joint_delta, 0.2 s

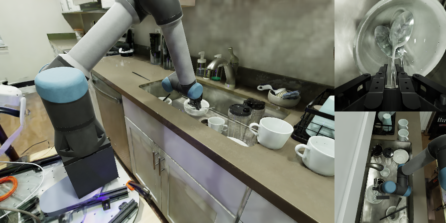R joints -182 -38 104 -177 -99 260, 675 77 -120, 34 -17 -92, 94 14 32, 14. Camera -41 -499 362, 54 68 -50, 78 -63 0

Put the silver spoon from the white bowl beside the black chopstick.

R500507495496501499501
